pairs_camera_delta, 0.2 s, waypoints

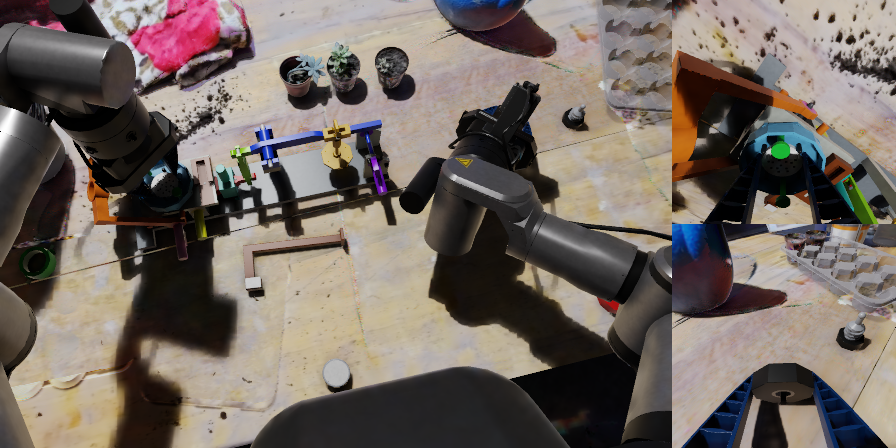R 283 -170 913, 45 -54 71, 85 50 -17, 52. L -253 -62 812, 3 34 94, 61 -75 25, 39. Camera 841, 0 -31 -95

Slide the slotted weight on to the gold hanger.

R: position x=-1 y=-1 z=-1 grip=-41 | L: position x=+0 y=+0 z=+0 rotation rx=-0.1 ry=+0.0 rz=+0.0 grip=-39
